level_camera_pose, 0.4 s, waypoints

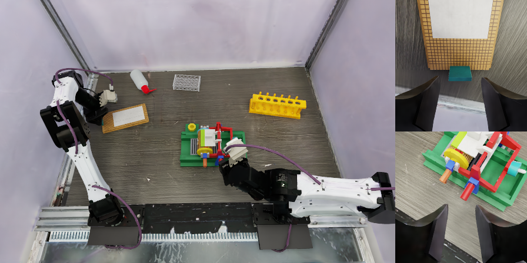R 76 785 308, -45 50 74, 86 1 52, 40. L -472 894 595, 32 94 8, 30 -2 -95, 60. Camera 950, -3 87 50, 100 3 0
R519696327455550574586501552040 L382724399532594508530498405060

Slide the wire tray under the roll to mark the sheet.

R519696327455551574586501552040 L382727399531595509531500405060
